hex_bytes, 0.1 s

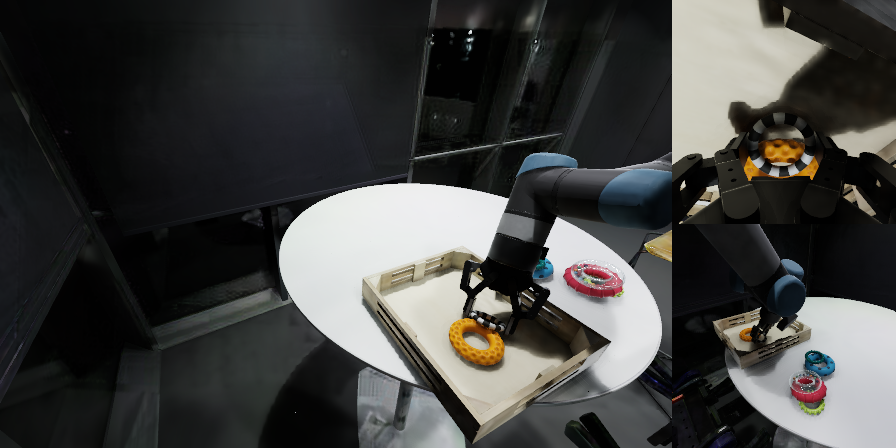R 275 403 350, -30 89 -35, 73 -2 -68, 57. Camera 430, -1 49 87, 100 2 0

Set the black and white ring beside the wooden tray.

7EA8017C2800800800CC0
